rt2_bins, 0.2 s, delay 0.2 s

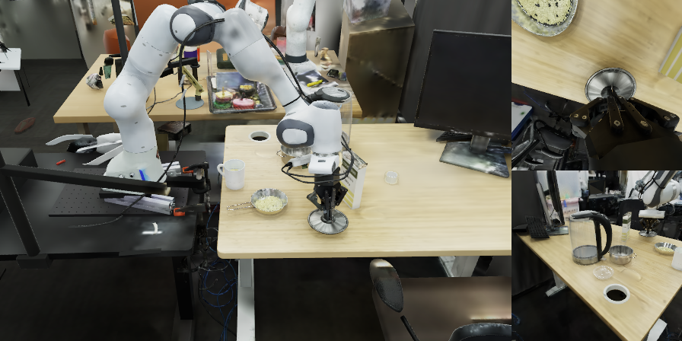R 604 -272 47, 8 -21 -97, 92 39 0, 5. Camera 371 -1252 899, 1 82 -57, 100 -2 0

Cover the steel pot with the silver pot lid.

0 112 141 139 128 128 159 255
